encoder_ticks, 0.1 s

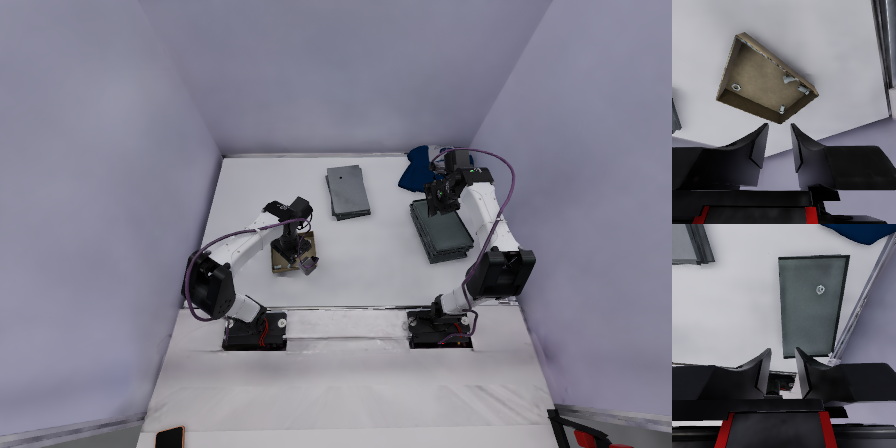R joints 0 88 86 -66 -2 -9, 318 -301 201, 36 4 -93, 17 -98 3, 40. L joints -32 84 65 -72 0 101, 229 204 122, -1 1 -100, -73 68 2, 37. Camera -167 40 969, 50 -1 -87, -1 -100 0
2050,3051,3029,1294,2028,1946,40,1682,3000,2789,1227,2043,3196,37

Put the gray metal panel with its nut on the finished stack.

2052,3069,3035,1248,2017,1951,40,1682,3000,2789,1227,2043,3196,38
